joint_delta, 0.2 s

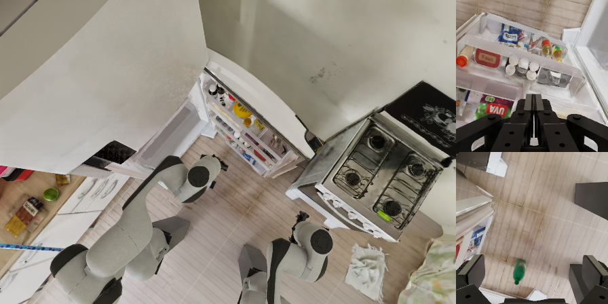R joints 1 -41 1 -153 1 114 46, 337 -293 315, 3 1 -100, -100 0 -3, 85. L joints -19 -16 -3 -139 9 142 109, 489 118 315, 34 -2 -94, 6 100 0, 1. Camera 339 8 1475, 17 7 -98, 36 -93 0

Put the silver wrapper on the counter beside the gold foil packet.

L487582483592508513513499
